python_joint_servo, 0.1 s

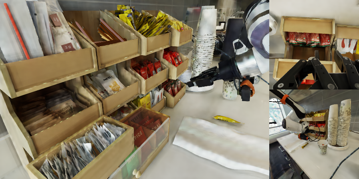R joints -16 2 4 -135 144 160 -157, 601 -113 124, 86 5 -50, -9 99 -6, 38. Camera 410 501 375, 56 -71 -42, -79 -61 -2
arm.servo_j([-0.276, 0.035, 0.077, -2.358, 2.510, 2.793, -2.734])
arm.gripper.move(0.038)

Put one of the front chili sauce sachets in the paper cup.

arm.servo_j([-0.292, 0.160, 0.062, -2.269, 2.496, 2.752, -2.750])
arm.gripper.move(0.039)
